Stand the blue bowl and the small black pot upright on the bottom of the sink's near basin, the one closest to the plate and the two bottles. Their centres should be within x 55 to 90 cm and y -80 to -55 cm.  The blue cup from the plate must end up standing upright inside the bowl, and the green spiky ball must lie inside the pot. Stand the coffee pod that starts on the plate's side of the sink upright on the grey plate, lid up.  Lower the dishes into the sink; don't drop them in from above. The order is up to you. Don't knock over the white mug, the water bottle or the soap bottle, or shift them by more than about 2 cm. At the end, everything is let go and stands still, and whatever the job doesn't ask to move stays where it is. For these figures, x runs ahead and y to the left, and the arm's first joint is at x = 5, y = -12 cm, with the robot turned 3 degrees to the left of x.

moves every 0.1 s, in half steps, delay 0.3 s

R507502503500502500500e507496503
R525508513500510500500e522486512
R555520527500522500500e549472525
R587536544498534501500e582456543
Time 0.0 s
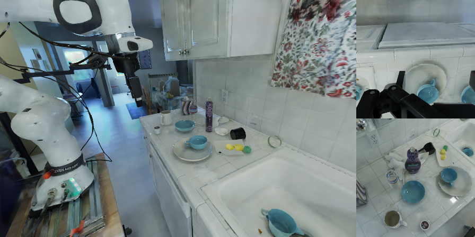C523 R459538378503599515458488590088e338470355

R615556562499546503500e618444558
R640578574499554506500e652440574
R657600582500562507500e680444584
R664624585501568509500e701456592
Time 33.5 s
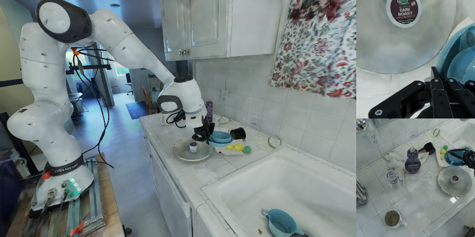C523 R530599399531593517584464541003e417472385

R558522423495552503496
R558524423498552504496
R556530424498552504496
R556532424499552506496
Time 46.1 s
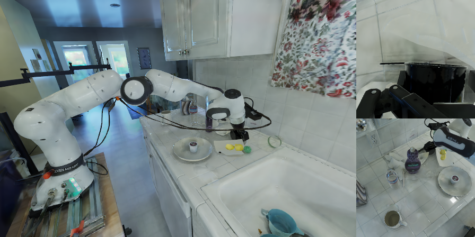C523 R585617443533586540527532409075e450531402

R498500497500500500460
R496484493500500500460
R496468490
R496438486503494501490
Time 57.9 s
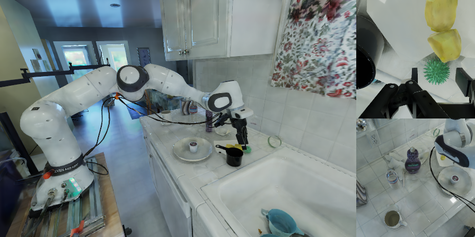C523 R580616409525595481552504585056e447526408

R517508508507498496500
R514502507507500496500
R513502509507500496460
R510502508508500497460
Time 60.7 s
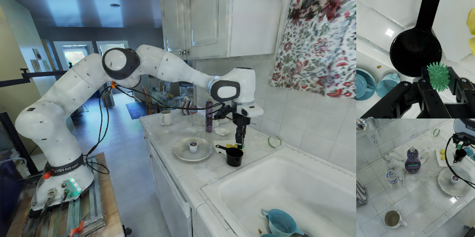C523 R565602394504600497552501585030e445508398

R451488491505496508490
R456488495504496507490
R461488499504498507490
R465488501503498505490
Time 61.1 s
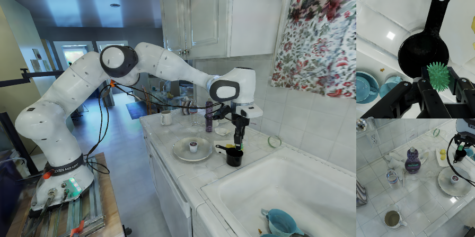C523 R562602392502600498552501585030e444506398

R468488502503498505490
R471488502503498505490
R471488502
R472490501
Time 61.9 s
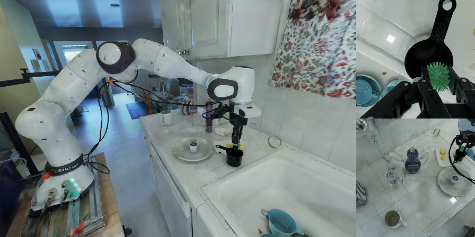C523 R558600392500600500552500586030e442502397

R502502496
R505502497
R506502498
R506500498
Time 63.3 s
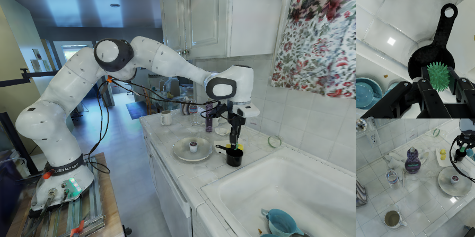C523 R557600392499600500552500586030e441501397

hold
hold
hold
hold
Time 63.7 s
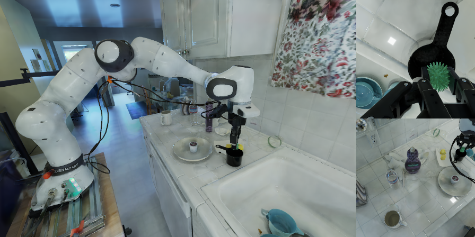C523 R557601392499600500551501586030e442502398

hold
R499512498
R500526496
R500544496
R502560496
R505558497
R509550499
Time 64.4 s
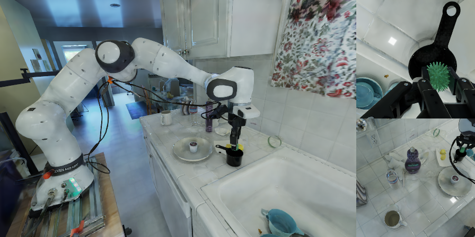C523 R557602391498600499551501586030e442502398

R508532502504498495490
R509516504504498495490
R509504504506498494514
R510498505506498494507
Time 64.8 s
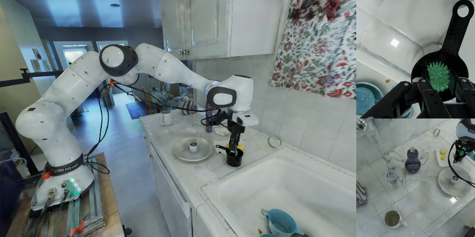C523 R556610391497600498552503585030e444506398

R508498505506498494507
R508498505504498495500
R505480504504500495500
R505464504504500495500
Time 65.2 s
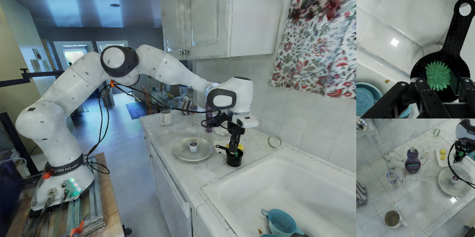C523 R556611390497600498552503586036e444506399

R505430504504500495500
R501400502
R504406514504510500500
R507426522503516501500
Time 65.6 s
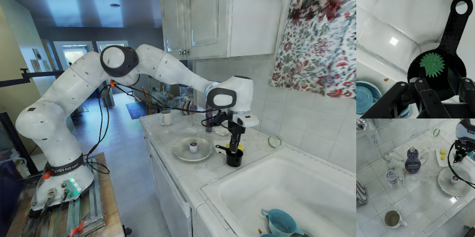C523 R558608391499600498552502586036e444505398

R510454527501522502500
R512476526499522503500
R512494519498520501500
R516506514498516501500
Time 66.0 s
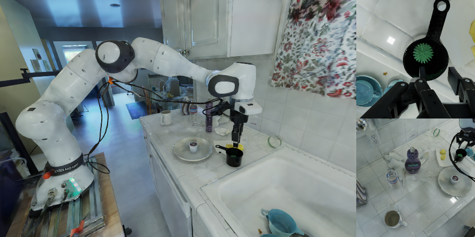C523 R559597393500600500554500584036e442503398

R515516509497514499500
R515518509497514499500
R515516509500514500500
R515512509500512500500
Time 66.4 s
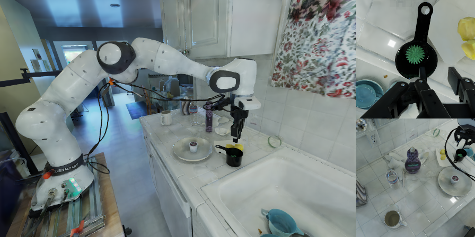C523 R561595396499600501561500580036e443504398

R513508506500510500500
R511504502502508499500
R508502497502506499500
R507500496502506499500
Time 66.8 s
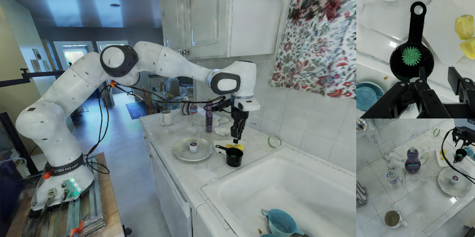C523 R562597398499600499564501577036e444507398

R505500497502506499500
R505500497502506499500
R503502498
hold
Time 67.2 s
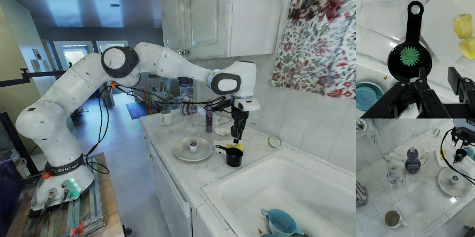C523 R563597398499600499564501577036e445508399

hold
R502502503
R502500503
hold
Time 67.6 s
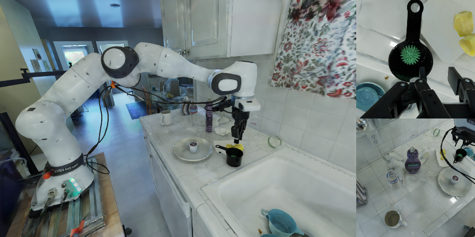C523 R563597397500600499566501575036e445508398

hold
hold
hold
hold
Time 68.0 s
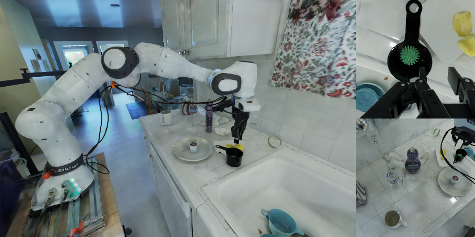C523 R563597398500600500566501575036e445508398

R500522500500500500488
R499544498500500500488
R499568498500500500490
R501584497
R501578497
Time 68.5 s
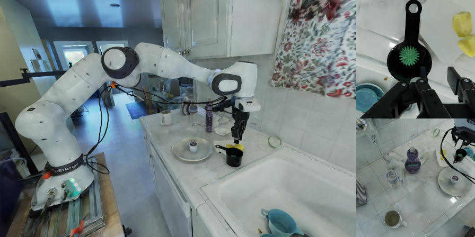C523 R563599398499600500566501575024e445509398

R499564498
R499536498
R499516498
hold
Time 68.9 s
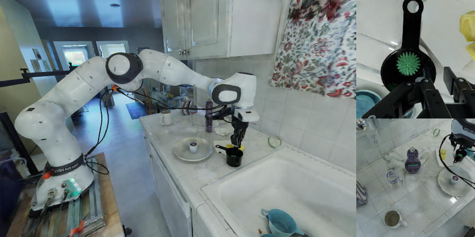C523 R563610398499600500567501574024e447513398

hold
R499498498501498497475
R499498498502498499475
R496498498502498499478
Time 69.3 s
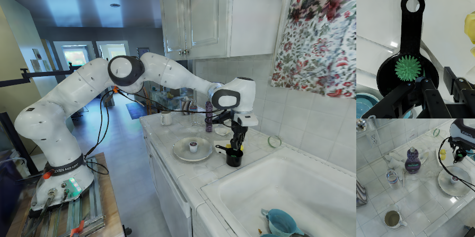C523 R563613398499600500567501574024e447515398

R494498499500498500488
R494498499500498500494
R494498499500498500494
R494482499500498500494
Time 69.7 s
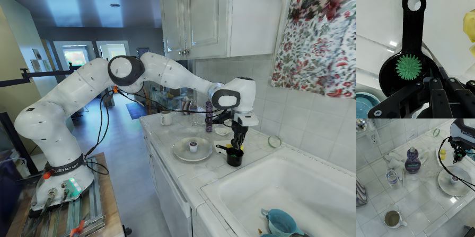C523 R564612398500600500567500574006e447515398

R494468499
R496446490500502500494
R499428479500506500494
R501440450499518503494
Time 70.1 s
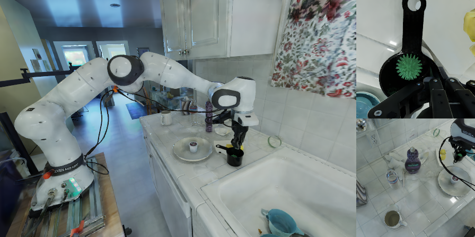C523 R564612397500600500567500575006e447514398

R501460423498528504494
R501480416499534506494
R503498412500540504494
R506504413500546504494
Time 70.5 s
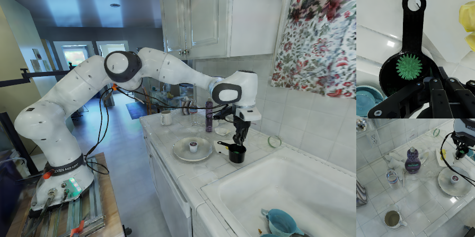C523 R565605394502600500569498573006e447511397

R506504439499536503494
R509510440498538504494
R512514438498542504494
R515518426498550504494
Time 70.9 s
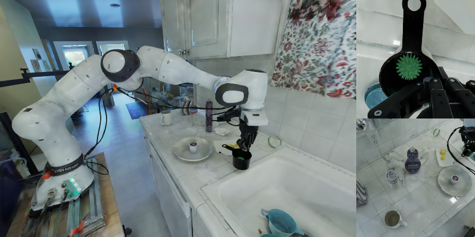C523 R566604379502600501582498558006e448511392

R518520417497554502494
R522522415497556502494
R524524418497556502494
R524526426498556504494
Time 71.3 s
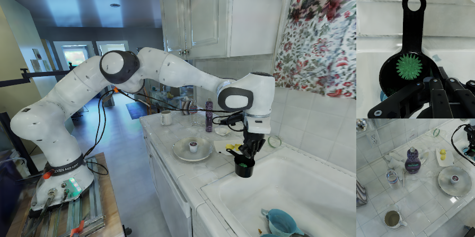C523 R566606368502600502592497540006e449513388

R523530428498556504494
R521536432498556504494
R517540434498556504494
R514548441499556506494
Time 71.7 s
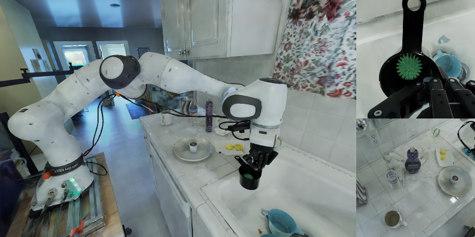C523 R568609356503600502599497517006e451517383

R511554443499556506494
R506564451499556506494
R504574457497556507494
R498582471497554507494
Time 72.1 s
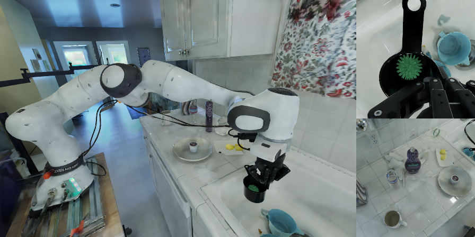C523 R569615345503600502599497489006e453523377

R497588481497552507494
R492594491496550505494
R491596496497548502494
R488598503497546502494
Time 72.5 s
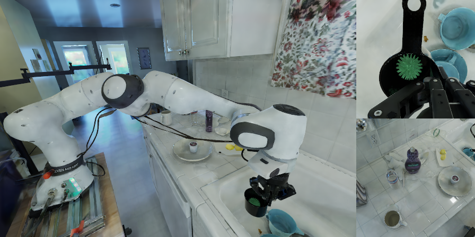C523 R567627337501600502591500460006e455532372

R484598508497546502494
R481588512497540502494
R488578515497530502494
R494566516497522502494
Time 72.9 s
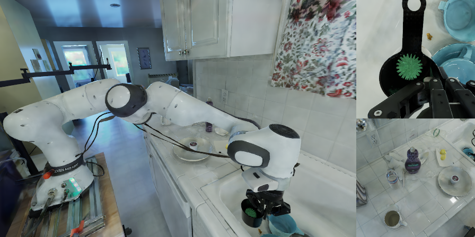C523 R564641335500600502580501440006e455538372

R500556514497516502494
R504548514497512502494
R510540515498508501494
R512534516497506499494e496540479
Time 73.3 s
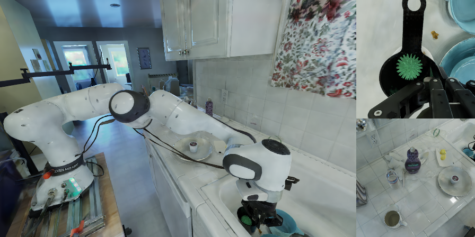C523 R561652335500600501572501431006e455543373

R515530512e495538474
R512528507
R511524502
R512522500
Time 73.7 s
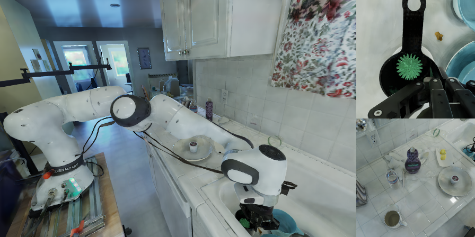C523 R561657337500600501571501429006e455546372

R510522501
R511518502
R509514504
R509508504
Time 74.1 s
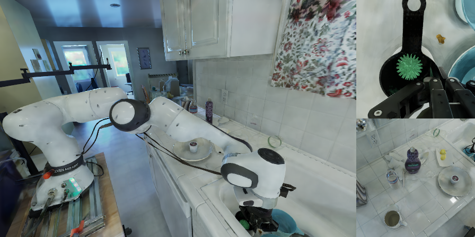C523 R561660337500600502570501429006e455548371

R508506505
R507506503
R507506503
R508504505
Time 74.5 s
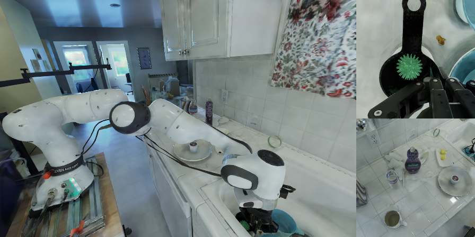C523 R561660337500600501570501429006e455550370

R509498506
R510492508
R507492507
R503494505
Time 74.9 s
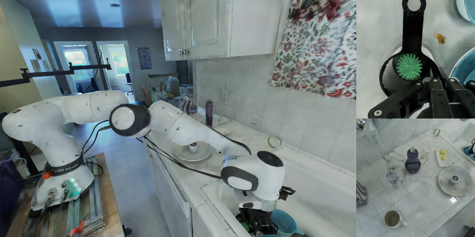C523 R561662336500600500569500428006e454551369

R501496502
hold
hold
hold
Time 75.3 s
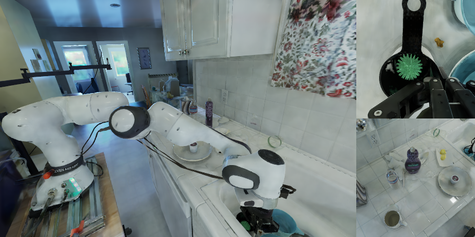C523 R562661337500600500569500428006e454553369

hold
hold
R498498501501500502514
R498498501501500502512
R500478500500500500512
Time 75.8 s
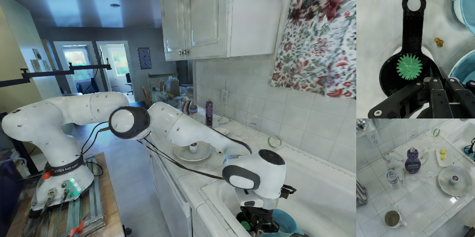C523 R562661337500600500569500428006e454553368

R500462500
R500428500
R497396499
R489364502499500503540
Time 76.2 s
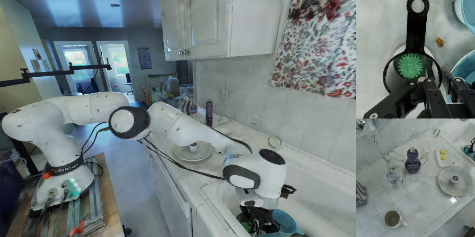C523 R562661337499600500570501428018e454552368

R482342505500498504540
R474344507502498506540
R469352508503498505540
R467384507503496505540
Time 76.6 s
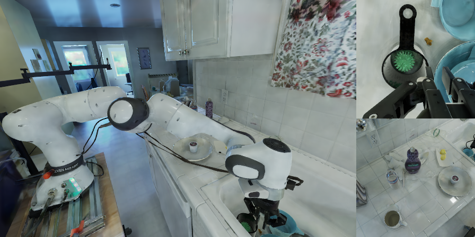C523 R566645336501600499569498427030e455543370

R467412507502496503538
R467450507502496503529
R468476506502496503519
R471490507502496503509
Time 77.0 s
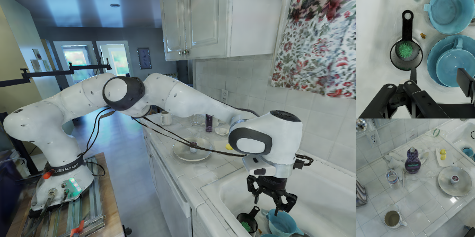C523 R566627337501600499568499427064e455531373

R474494505
R479494504
R482490505
R483492504
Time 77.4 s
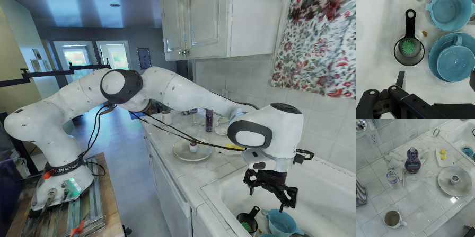C523 R565623337500600500568500427088e454526374

R481498500
R483508496
R487514494
R496512493
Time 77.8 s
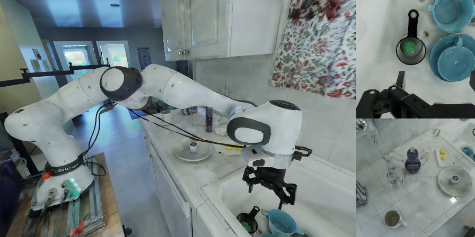C523 R564620338500600500570500429088e454524376

R502508496
R507504500
R508500502
R509500504
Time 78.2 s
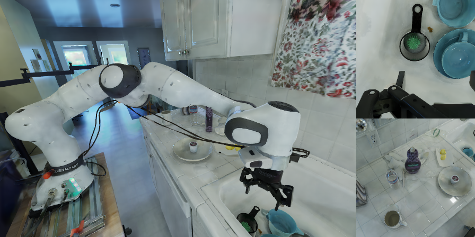C523 R561622337498600500570501428088e453522376

R507500503
R506500501
R504500500
R504500500
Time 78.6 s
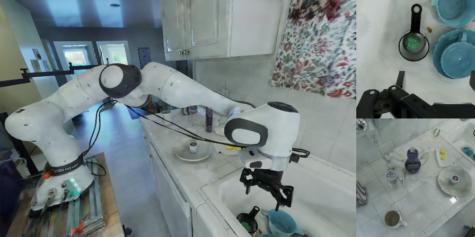C523 R562622337499600500570501428088e453522376

R504500500
R503500498
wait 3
R501504497
R501504497
R501504497
R501504497
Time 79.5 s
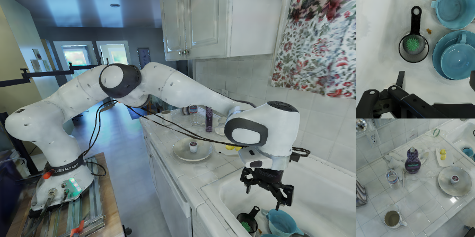C523 R562622337500600501570501428088e453522376

hold
hold
hold
hold
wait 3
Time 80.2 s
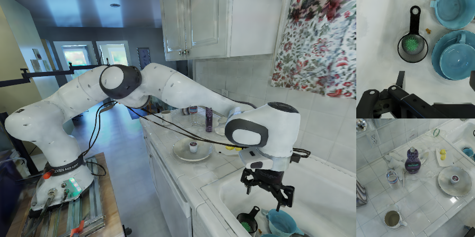C523 R562622337500600500570501428088e453523376

done
